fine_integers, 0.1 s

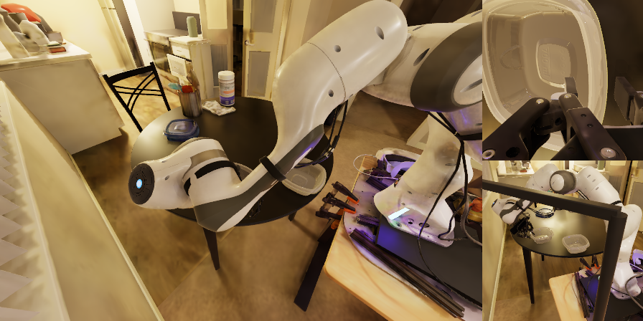R 518 376 54, 9 -58 -81, -12 80 -59, 38. Camera 252 612 555, 44 -58 -69, -79 -62 2
51821,37605,5381,-2188,29361,-9586,3808

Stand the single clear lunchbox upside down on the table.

51610,37685,5297,-2180,29373,-9587,0
